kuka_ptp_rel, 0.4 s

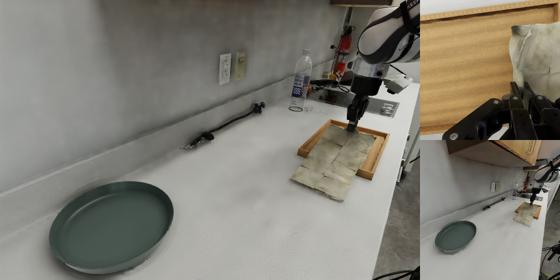R joints -31 19 -4 -115 4 135 -31, 498 -337 115, 1 2 -100, 9 100 2, 9. Camera 383 552 440, 55 -70 -45, -78 -63 3

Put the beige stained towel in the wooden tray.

PTP_REL {A1 -2.09, A2 5.38, A3 -0.67, A4 7.60, A5 -0.68, A6 -1.68, A7 -3.02}
GRIP(0.0)
